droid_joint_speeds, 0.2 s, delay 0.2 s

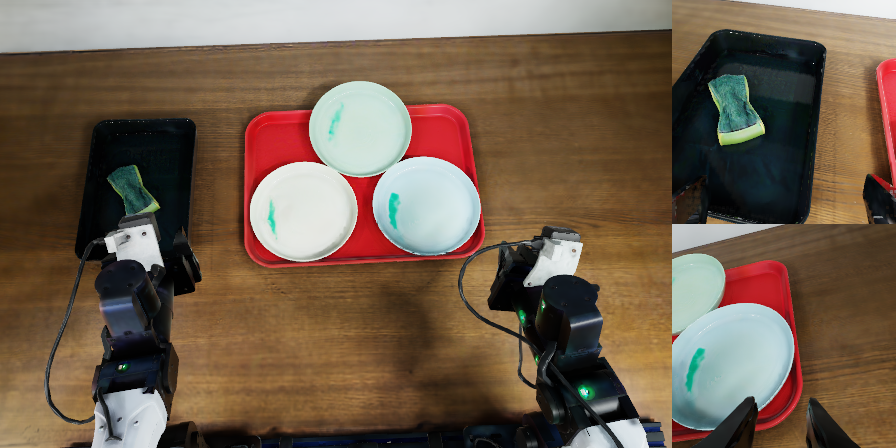R joints 8 34 14 -8 7 19, 267 -226 143, 88 2 -47, -9 -98 -20, 24. L joints 7 52 17 9 -2 -3, 306 290 139, 87 14 -46, 18 -98 4, 73. Camera 24 33 901, 36 -1 -93, -4 -100 -1

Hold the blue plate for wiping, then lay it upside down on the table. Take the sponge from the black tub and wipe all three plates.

[-0.15, 0.90, 0.61, -0.46, -0.35, 0.46, 0.74, 0.06, 1.13, 1.04, -0.62, -0.23, -0.28, 0.22]
